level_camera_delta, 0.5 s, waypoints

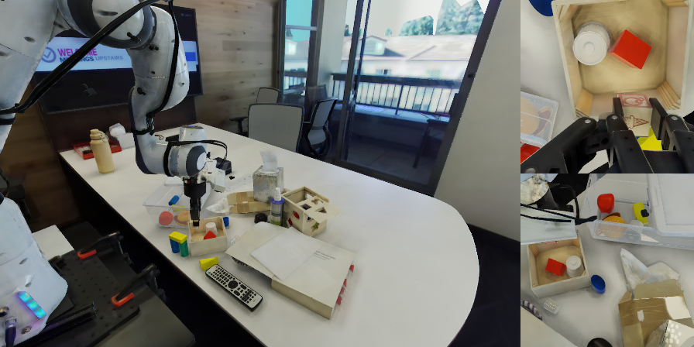R -233 541 750, -7 100 0, 15 1 -99, 29. Camera 647, 0 43 90, 100 1 0

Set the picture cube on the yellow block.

R470470465499548499471
